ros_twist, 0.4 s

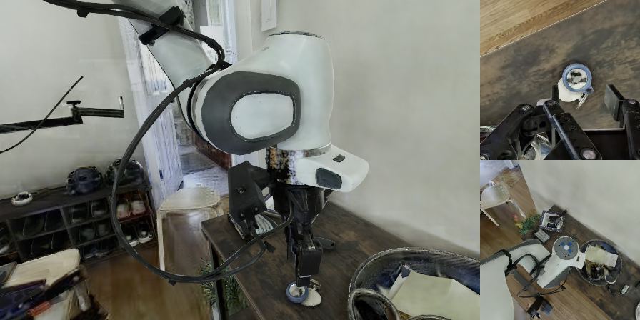R 511 -88 59, 0 0 -100, 38 92 0, 50. Camera 299 -362 370, 39 86 -33, 90 -44 -7

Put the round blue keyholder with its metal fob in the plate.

twist: {linear: {x: -0.002, y: 0.001, z: -0.055}, angular: {x: 0.00, y: 0.00, z: 0.19}}
gripper: {position: 0.050}
